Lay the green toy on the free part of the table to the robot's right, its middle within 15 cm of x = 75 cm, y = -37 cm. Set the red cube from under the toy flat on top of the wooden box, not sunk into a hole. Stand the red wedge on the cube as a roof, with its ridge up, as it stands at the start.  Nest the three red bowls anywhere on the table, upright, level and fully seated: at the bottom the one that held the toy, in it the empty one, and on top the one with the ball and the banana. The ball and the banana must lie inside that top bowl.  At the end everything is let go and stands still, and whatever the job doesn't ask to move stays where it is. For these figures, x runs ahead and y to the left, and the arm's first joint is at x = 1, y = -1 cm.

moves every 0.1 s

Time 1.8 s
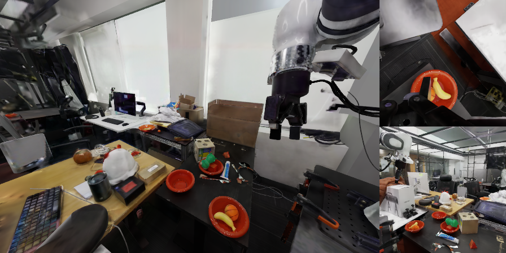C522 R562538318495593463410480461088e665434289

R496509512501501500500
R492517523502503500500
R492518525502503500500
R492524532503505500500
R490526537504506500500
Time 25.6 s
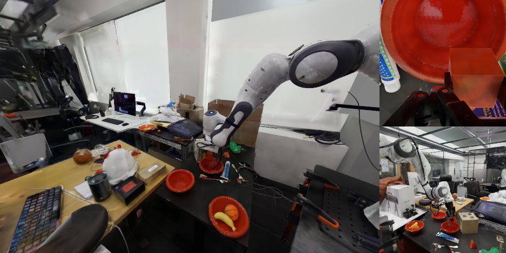C522 R536622431509596526409497540047e591486347

R503428518499471497490
R502438526499471497490
R501456532499473496490
R499470536499476496490
R496481538499479496490
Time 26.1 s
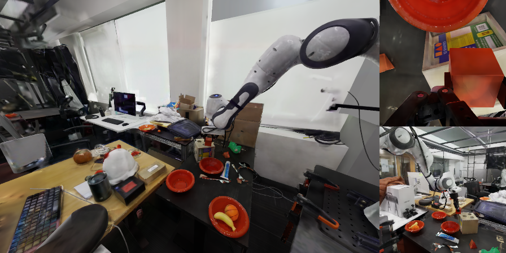C522 R534603443499596528400496508047e600477352

R493492541499480496490
R490501543500481496490
R489508543500483496490
R491510534500487496490
R492515527500491497490
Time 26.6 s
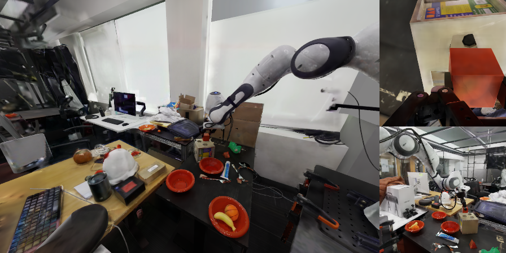C522 R531602457494596527401497488047e603485360

R493516520500493497490
R494516516500494497490
R495514513500495497490
R497512509500497497490
R498511505499498497490
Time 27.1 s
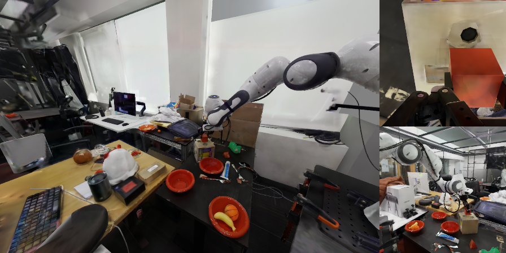C522 R529607462492596528402497482047e603493364

R499510502499498496490
R500509501499498496490
R501509500499499497490
R501509500499499497490
R502506499499499497490
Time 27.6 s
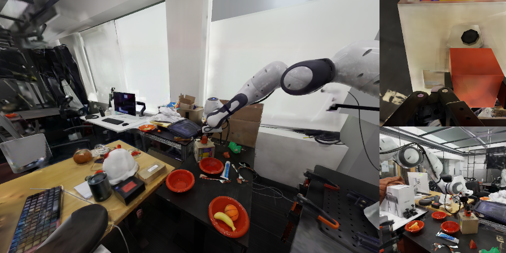C522 R528611463492596527402497482047e603498365

R501504499500499497490
R501501499500499497490
R501500499500499497490
R502500498500499497490
R502500498500499497490
R502500498500499497490
R502500498
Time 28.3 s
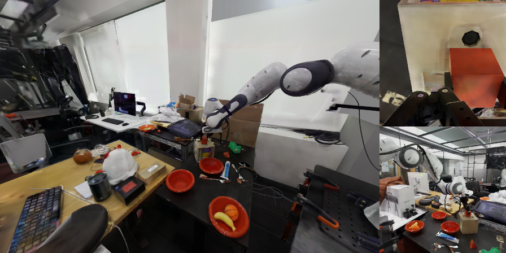C522 R528612463493596527402498481047e603498365

hold
hold
hold
R502500501
R502500502
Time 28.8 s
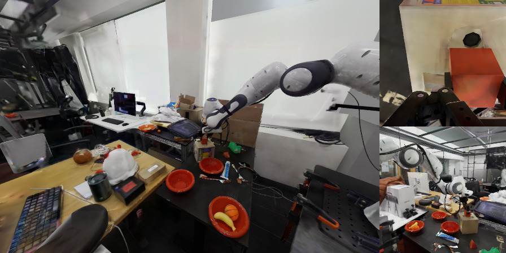C522 R528612462494596527402500480047e602498364

R501500501
hold
hold
hold
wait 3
R500499501500501500524
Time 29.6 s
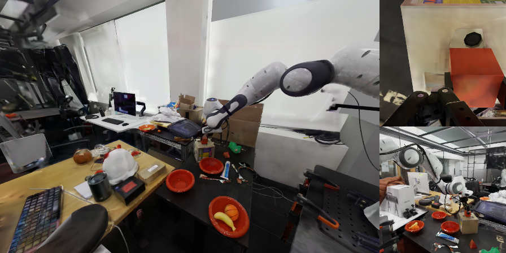C522 R529612463495596527402500480047e602498364

R500499500500501500524
R500499500500500500524
R500500500500500500516
R500484494499500500506
R501468488499499501500
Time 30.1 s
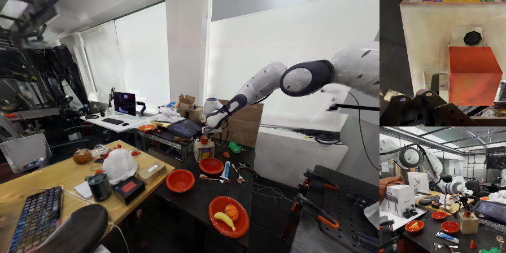C522 R528611463494596528402500481071e602497364

R497466473497495503494
R495468458494491505494
R493476445491488506500
R496484452492489506500
R496493452491487508494
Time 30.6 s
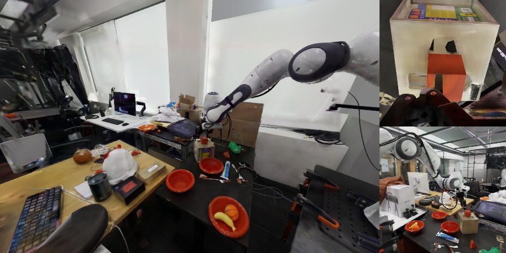C522 R524603454490597523403496474065e604488362

R494501451490486509494
R491505448490485510500
R488510448489484511495
R486512449489483511495
R486513453489484511500
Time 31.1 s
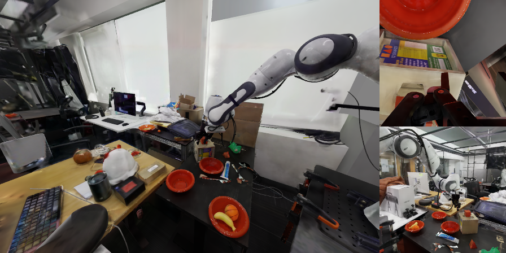C522 R520608436479598506411484458054e609485365

R484516457489484511494
R483520459489485511494
R481522460488485511500
R481524460488486511494
R479524461487486510494
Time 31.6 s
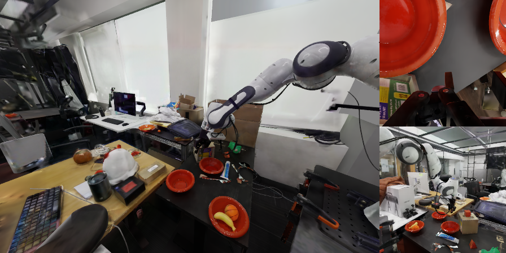C522 R515616422472595490420471447046e612489369

R479522465488487509500
R480515474490490508500
R481513480492492508500
R482510484493493507500
R484508486494494507500
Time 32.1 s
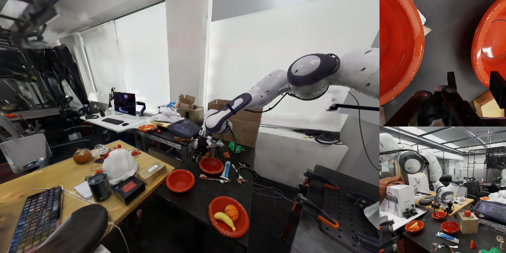C522 R511626410470592476429461442041e612499371

R485506488494495506500
R487504491495496506500
R488502493496497505500
R488502495497498505500
R489501495497499504500
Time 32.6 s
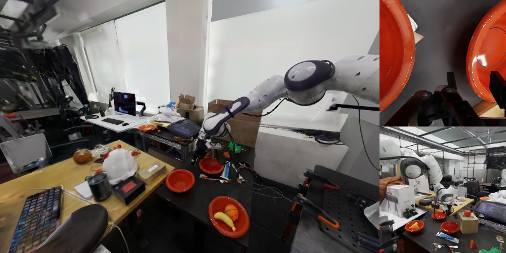C522 R509629407469591471431458441041e611504372

R489502495498499504500
R488501494498499504500
R489499496499499504500
R490497497499499504500
R491495499499499504500
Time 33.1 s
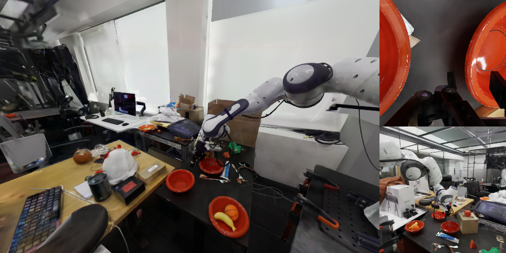C522 R508632406469590471431457441041e611506372

R492494500499499504500
R492494500499499504500
R493494500499499504500
R494495499499499503500
R496497499
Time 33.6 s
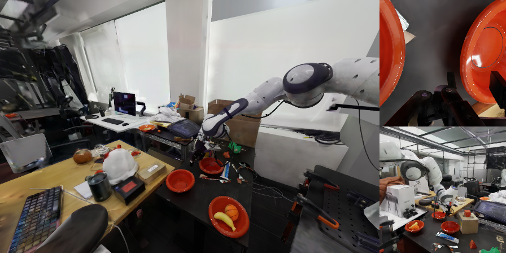C522 R506630406467589470433455441041e611506372

R498499500
hold
hold
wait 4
R497510495
R493522491
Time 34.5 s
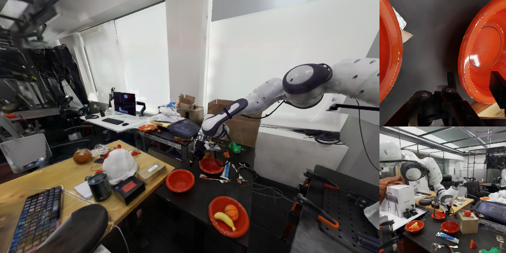C522 R505631405466589469434454441041e610507371

R490530489
R487534489
R487530493
R489525498
R491519502503501500500
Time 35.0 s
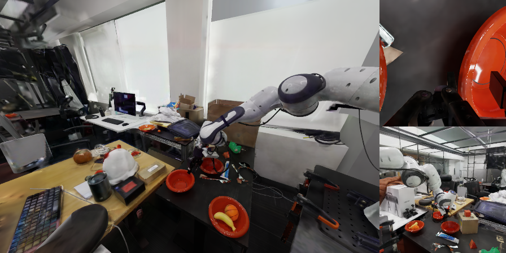C522 R502640400466588466434453442041e607515370

R493514505504501500500
R495510506504501500500
R497507506504501500500
R498505506504501500500
R499504506504501500500
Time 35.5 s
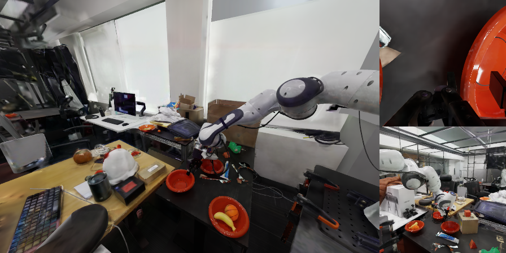C522 R501643400466588467434452442041e606518369

R499503506504501500460
R499503505504500500460
R499503503503500500463
R500501502502500499473
R500500501501500499483
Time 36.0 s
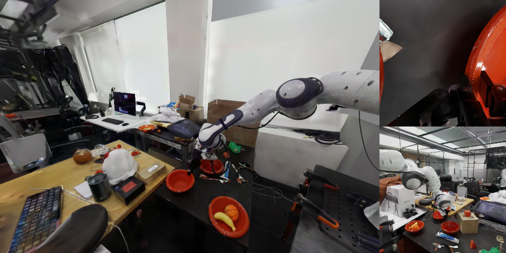C522 R501643401466589469434454441016e606518368

R501500501500500499485
R503489501500500499485
R504479501500501499485
R518464507500502499490
R532451510499503499490
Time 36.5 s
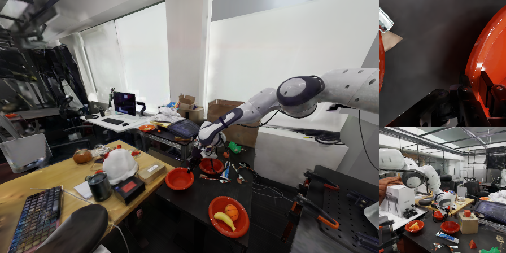C522 R500641403465589471434455440016e605516368

R545451510498504499490
R554455509498504498490
R557461504497504499490
R543472495497502499490
R540475492497501500490
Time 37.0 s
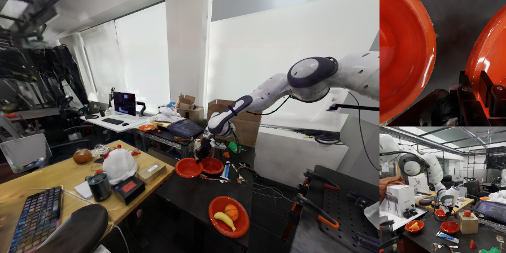C522 R515629412464590473430456445015e616501374

R539476492498501500490
R542474495498502501490
R534476494
R536476495498501501490
R538476496499501501490
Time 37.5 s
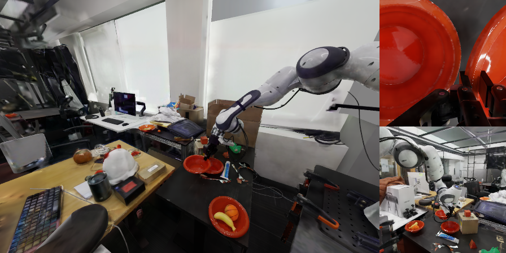C522 R529624415464590474427456448015e625492376

R542476498499502501490
R533479495
R534481498499501502490
R535484501499501502490
R539485505499502502490
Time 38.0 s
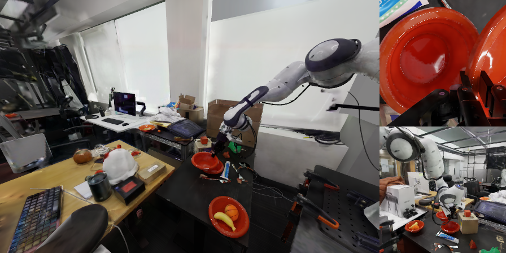C522 R541621419463590476425456451015e632486376

R530486501
R525494506499501502490
R521502510499501502490
R520509515499501502490
R515520518498502502490
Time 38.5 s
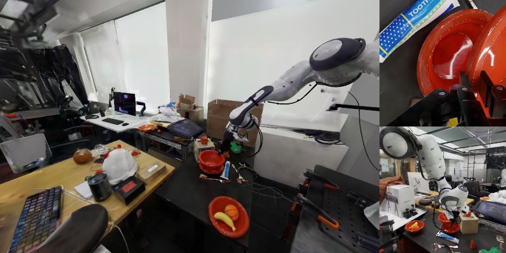C522 R554623426462590478423457454015e639486378

R507527518498502502490
R500529516498501502490
R494522509498500502490
R492519506
R491516504
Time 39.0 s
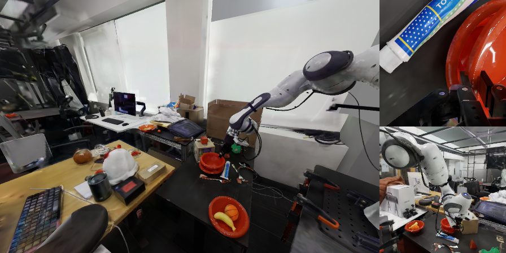C522 R557632432461590479421456457015e639494380

R492514503
R493512501
R494510500
R494509499
R494508498
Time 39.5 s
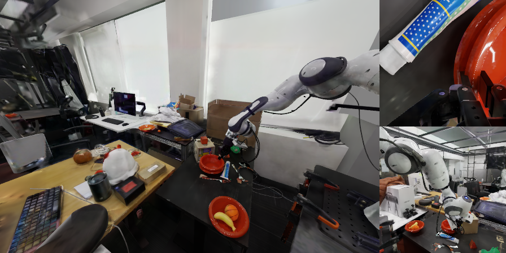C522 R557637433461590479421456457015e638499381

R495506498
R495506497
R495506498
R495504498
R495502497
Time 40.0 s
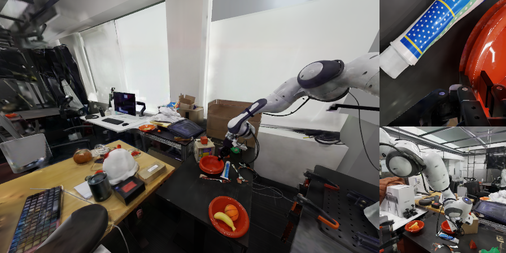C522 R556640433461590479421456457015e637501381

R495501497
R495499497
R495499497
R496499497
R496499497
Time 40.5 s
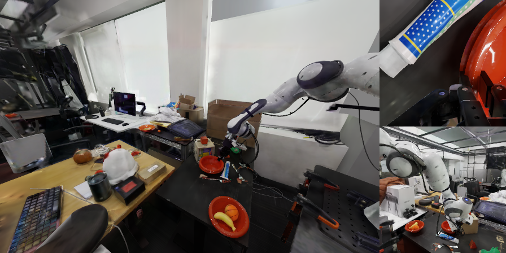C522 R556640433461590479422456456015e637502381

R497499497
R498499497
R498499498
hold
hold
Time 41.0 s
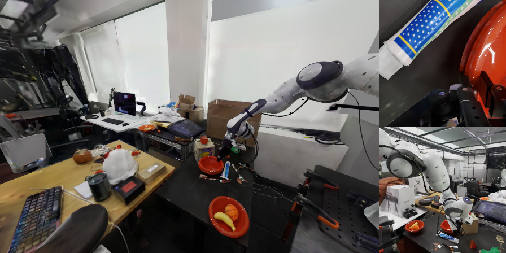C522 R555640432461589477423455456015e637502381

hold
hold
hold
hold
hold
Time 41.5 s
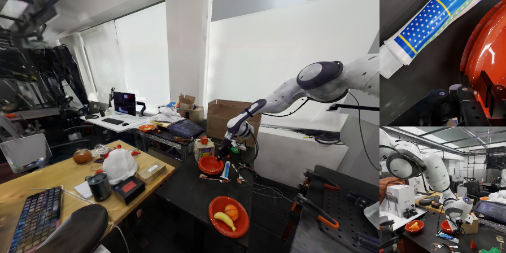C522 R555640432461589477423455455015e637502381

hold
hold
hold
hold
R500500499500501500518
R501500499500501500518
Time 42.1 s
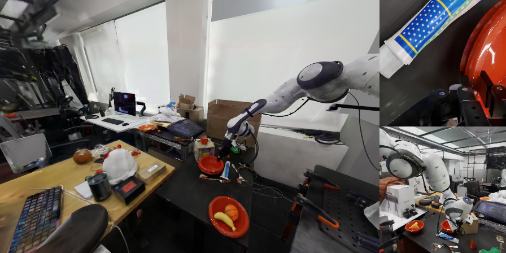C522 R555640432461589477423455456020e637502381

R501500499500501500518
R501500499500501500509
R507484501500500500500
R513469503
R514457483500491500500
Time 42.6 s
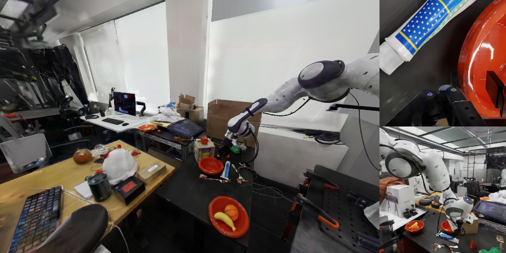C522 R556637433460589477423454456034e639500381

R514448462500482499500
R510455447500478499500
R506464441501477498500
R506475444501478498500
R504483446501478498500
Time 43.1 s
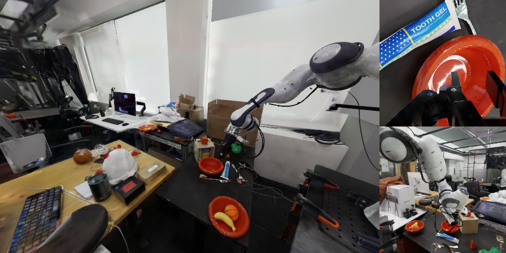C522 R555625417465588468436453440034e641487379

R503487448501478498500
R503489455502480498500
R500491456502479499500
R498493455502478499500
R498495460502480499500
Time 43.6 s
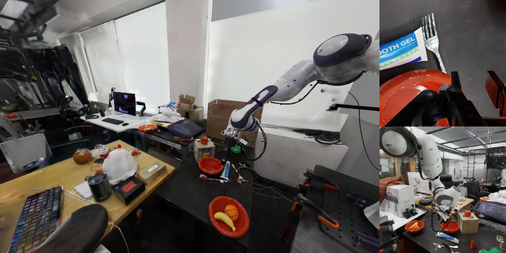C522 R553623399474588460453452426034e639483377

R497497459502480498500
R497498459502479498500
R497499461503480499500
R496500460503480499500
R497501459503480499500
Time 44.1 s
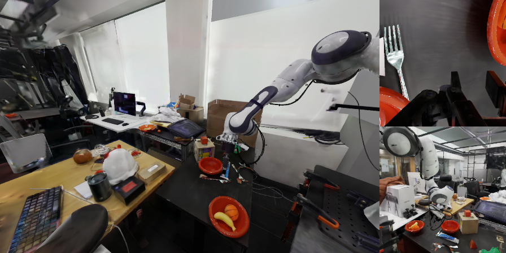C522 R550625383484588455471452417034e634482375

R497501462502481499500
R499500472502485499500
R500501478502488499500
R501502483502489500500
R502503485502490500500
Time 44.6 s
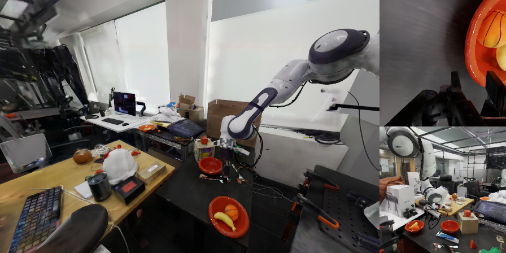C522 R548626371491588453484452414034e629482373

R502504488502492500500
R501504490502493499500
R501505493503495500500
R501507496503496500500
R501509497503497500500
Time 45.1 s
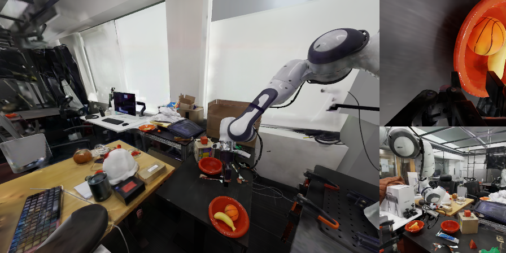C522 R547627366494588453489452413034e627482373

R501510499503498500500
R499510499503499500500
R499509501503499501500
R498507503503499501500
R499506504503499501500
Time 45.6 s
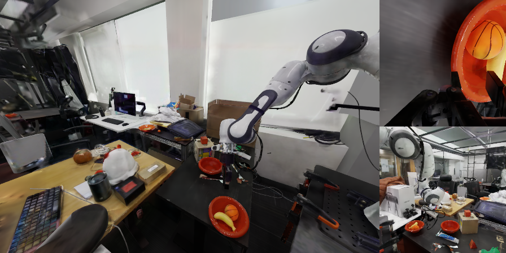C522 R548629364495588452489452413034e626482373

R499505505503499501500
R499505506503499501500
R499505506503499501500
R499504504
R499502503
R499501502
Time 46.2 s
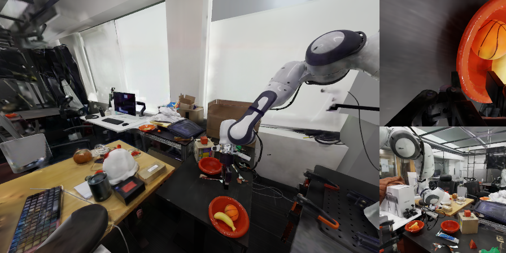C522 R548630365495589454491454412034e625483372

hold
R500499502
R500498502
R500498501
R500498501
hold
